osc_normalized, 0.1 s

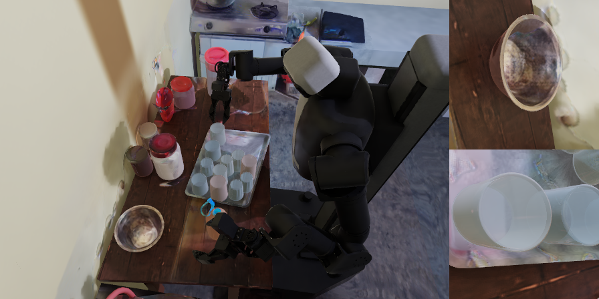R 400 -273 65, 5 50 -87, 99 -11 0, 36. L 377 331 177, 77 -23 -60, -28 -96 1, 92. Camera 243 688 1150, 8 -59 -80, -99 -13 0

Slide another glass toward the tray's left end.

[-0.013, 0.057, -0.059, 0.003, 0.001, 0.003, 0.21, 0.000, 0.000, 0.000, 0.000, 0.000, 0.000, -1.00]
